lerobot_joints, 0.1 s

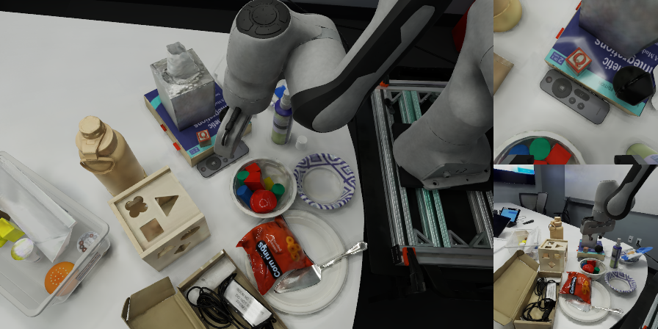R joints 3 2 1 -153 -11 162 78, 439 30 187, 12 -5 -99, -34 -94 1, 50. Camera 410 420 777, 2 -45 -89, -100 -5 1
{"j1.pos": 2.9, "j2.pos": 1.9, "j3.pos": 0.6, "j4.pos": -153.1, "j5.pos": -10.9, "j6.pos": 161.6, "j7.pos": 78.4, "grip.pos": 64}

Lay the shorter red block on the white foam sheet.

{"j1.pos": 7.5, "j2.pos": -1.0, "j3.pos": 4.5, "j4.pos": -159.6, "j5.pos": 2.0, "j6.pos": 165.2, "j7.pos": 74.5, "grip.pos": 53}
